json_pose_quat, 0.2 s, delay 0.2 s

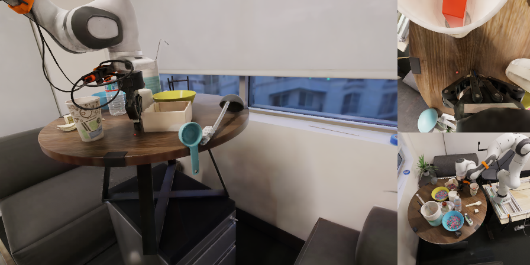R 468 -67 15, 1 0 -100, 75 67 1, 6. Camera 95 -598 223, 73 57 -37, 60 -80 -6
{"arm": {"position": [0.468, -0.067, 0.015], "rotation": [0.003, 0.408, 0.913, 0.003], "gripper": 0.006}}

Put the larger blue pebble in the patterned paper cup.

{"arm": {"position": [0.462, -0.066, 0.014], "rotation": [-0.002, 0.405, 0.914, -0.001], "gripper": 0.000}}
